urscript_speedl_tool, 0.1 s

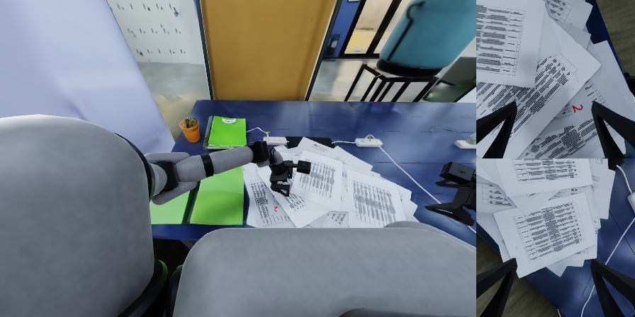R 587 412 222, -10 86 50, 66 -32 68, 89. L 196 524 336, 50 84 -21, -35 -3 -94, 89. Base. Camera 640, -1 73 68, 100 1 0

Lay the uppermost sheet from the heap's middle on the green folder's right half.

speedl(in_tool([-0.169, 0.101, 0.052, 0.08, 0.02, 1.52]), a=5) # right
rq_move(2) # right
speedl(in_tool([0.121, -0.124, 0.149, -0.11, 0.40, 0.24]), a=5) # left
rq_move(2) # left
set_base([0.000, 0.000, 0.00])
